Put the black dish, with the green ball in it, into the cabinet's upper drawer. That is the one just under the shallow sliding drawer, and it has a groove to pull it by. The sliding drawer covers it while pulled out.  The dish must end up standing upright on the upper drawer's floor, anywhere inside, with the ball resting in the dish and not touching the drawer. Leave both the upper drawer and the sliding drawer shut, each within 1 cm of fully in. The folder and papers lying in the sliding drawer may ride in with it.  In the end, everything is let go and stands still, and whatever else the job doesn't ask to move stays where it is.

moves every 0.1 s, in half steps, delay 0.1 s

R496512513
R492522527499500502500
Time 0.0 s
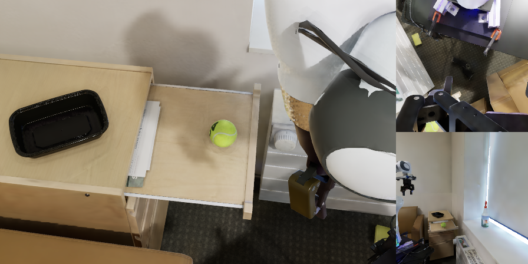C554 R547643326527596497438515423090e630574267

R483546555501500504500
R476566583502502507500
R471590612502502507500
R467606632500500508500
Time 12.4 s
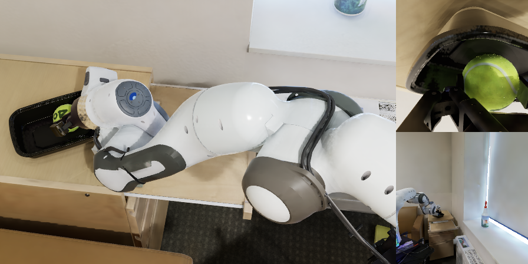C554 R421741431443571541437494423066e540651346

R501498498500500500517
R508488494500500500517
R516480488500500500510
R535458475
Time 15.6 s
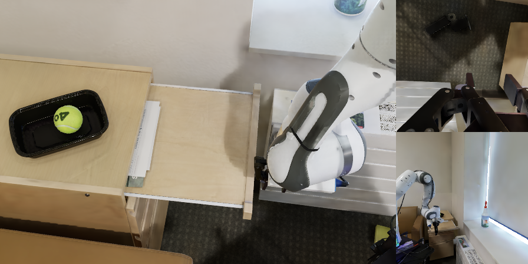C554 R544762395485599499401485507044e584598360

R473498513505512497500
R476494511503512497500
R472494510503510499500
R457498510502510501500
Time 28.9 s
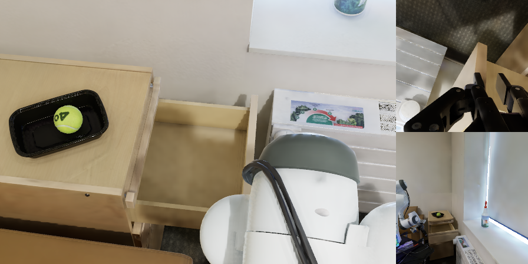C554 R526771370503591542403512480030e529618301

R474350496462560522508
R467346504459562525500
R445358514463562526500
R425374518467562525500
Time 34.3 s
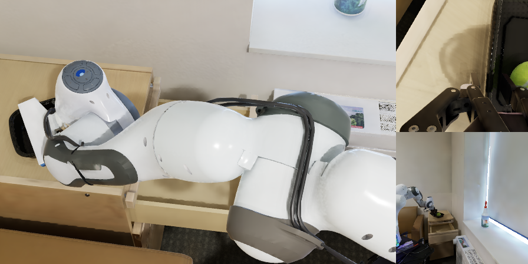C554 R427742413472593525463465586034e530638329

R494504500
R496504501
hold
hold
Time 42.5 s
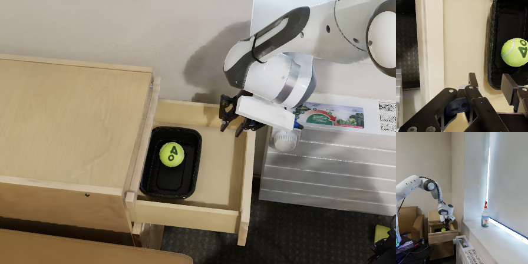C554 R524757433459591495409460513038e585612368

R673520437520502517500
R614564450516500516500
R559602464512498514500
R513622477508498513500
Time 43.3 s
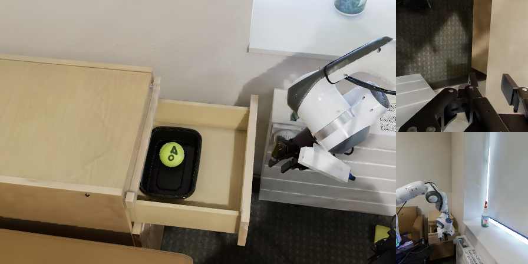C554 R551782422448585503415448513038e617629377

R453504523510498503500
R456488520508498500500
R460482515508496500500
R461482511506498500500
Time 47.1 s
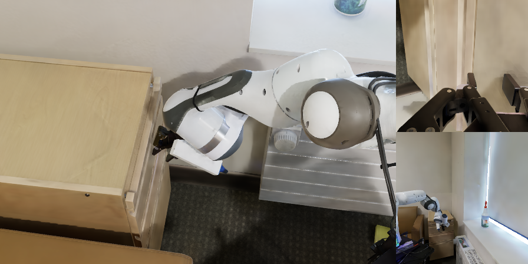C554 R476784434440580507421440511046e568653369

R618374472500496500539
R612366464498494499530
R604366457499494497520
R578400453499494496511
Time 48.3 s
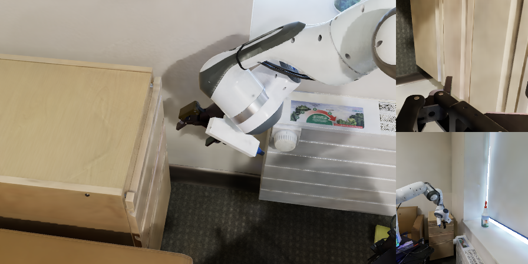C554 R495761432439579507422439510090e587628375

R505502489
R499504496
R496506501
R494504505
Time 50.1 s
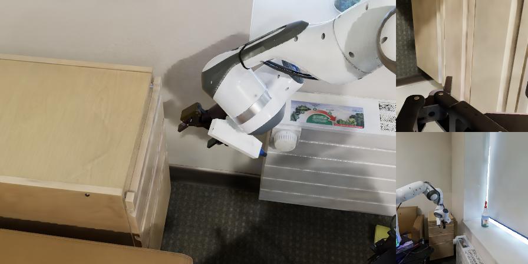C554 R496761431439579507422439510090e588627375

hold
hold
hold
hold
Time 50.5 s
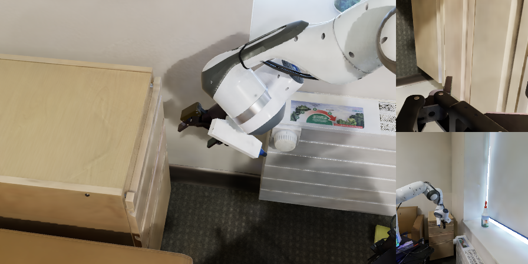C554 R496761431439579507422439510090e588627375

hold
hold
hold
hold
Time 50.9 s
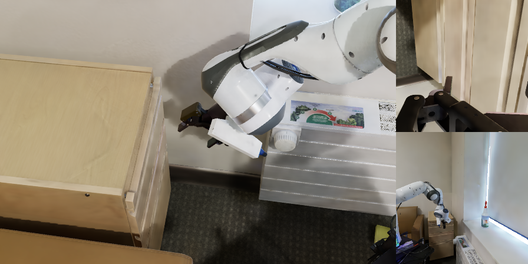C554 R496761431439579507422439510090e588627375

hold
hold
hold
hold
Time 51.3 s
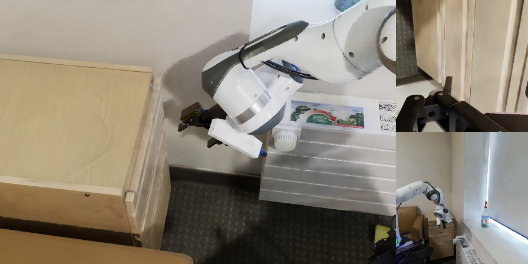C554 R496761431439579507422439510090e588627375

done
